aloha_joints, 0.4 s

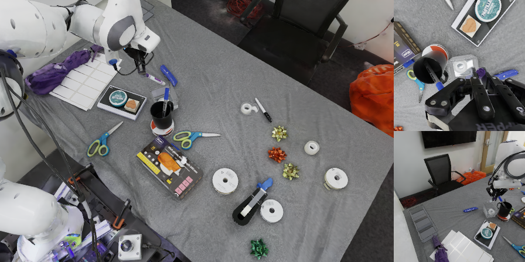R joints 27 15 -13 -115 4 129 46, 573 150 227, -2 0 -100, 59 81 -2, 14. Camera 193 -443 1052, 35 29 -89, 64 -77 0
[0.472, 0.268, -0.228, -1.999, 0.071, 2.251, 0.810, 0.16]

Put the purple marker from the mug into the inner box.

[0.472, 0.304, -0.223, -1.980, 0.085, 2.283, 0.811, 0.01]
